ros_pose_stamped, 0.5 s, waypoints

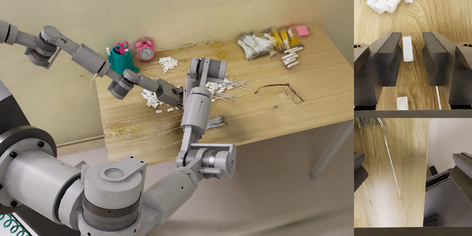R 502 -154 105, 0 -1 -100, -47 -88 1, 74. L 647 -12 19, 62 -31 -72, -45 -89 0, 20. Camera -33 -652 1188, 40 43 -81, 73 -68 0
right_pose: {position: {x: 0.5022, y: -0.1540, z: 0.1053}, orientation: {x: 0.970, y: -0.243, z: -0.001, w: 0.003}}
right_gripper: {position: 0.0742}
left_pose: {position: {x: 0.6475, y: -0.0119, z: 0.0192}, orientation: {x: 0.902, y: -0.213, z: 0.364, w: 0.087}}
left_gripper: {position: 0.0200}

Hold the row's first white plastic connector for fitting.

right_pose: {position: {x: 0.5020, y: -0.1540, z: 0.1052}, orientation: {x: 0.970, y: -0.243, z: -0.001, w: 0.003}}
left_pose: {position: {x: 0.6495, y: -0.0105, z: 0.0199}, orientation: {x: 0.902, y: -0.212, z: 0.365, w: 0.086}}
left_gripper: {position: 0.0186}
